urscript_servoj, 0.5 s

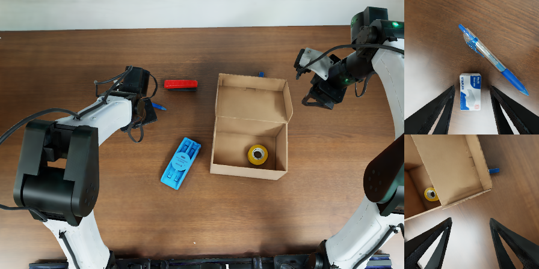R joints -9 116 105 -73 -18 -69, 417 -260 161, 13 29 -95, 88 -48 -2, 66. L joints -10 117 70 -25 -10 -29, 423 205 13, 31 12 -94, 36 -93 0, 57. Camera 70 29 791, 35 -2 -94, -2 -100 1
servoj([-0.1620, 2.0304, 1.8289, -1.2766, -0.3147, -1.2058]) # right
rq_move(85) # right
servoj([-0.1765, 2.0442, 1.2218, -0.4422, -0.1809, -0.5062]) # left
rq_move(108) # left

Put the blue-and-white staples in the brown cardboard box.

servoj([-0.1601, 2.0304, 1.8289, -1.2764, -0.3147, -1.2061]) # right
rq_move(84) # right
servoj([-0.1759, 2.0346, 1.2250, -0.4603, -0.1818, -0.5061]) # left
rq_move(217) # left
